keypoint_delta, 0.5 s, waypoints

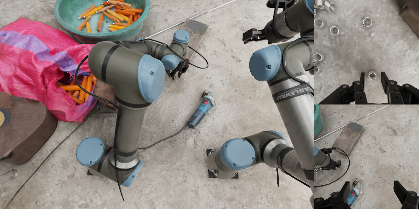R 375 543 545, 0 87 50, 100 1 -2, 88. L 107 955 676, 0 100 -1, 95 0 33, 36. Camera 977, -1 89 45, 100 1 0

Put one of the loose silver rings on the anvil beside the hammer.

L500506500465501487534501510
